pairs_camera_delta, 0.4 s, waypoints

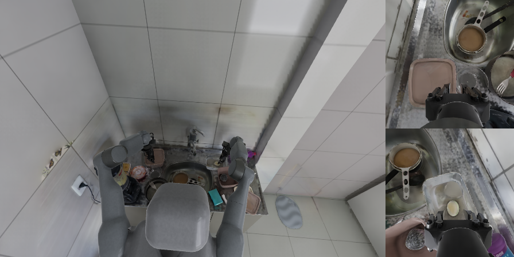R 228 278 1406, -29 58 76, 38 -66 65, 54. L -313 259 1314, 11 67 73, 16 72 -68, 30. Camera 1400, 3 -69 -72

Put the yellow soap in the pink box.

R: position x=-12 y=+28 z=+35 rotation rx=-0.2 ry=+0.3 rz=-0.8 grip=-1 | L: position x=+0 y=+0 z=+0 rotation rx=+0.0 ry=+0.0 rz=-0.1 grip=-1
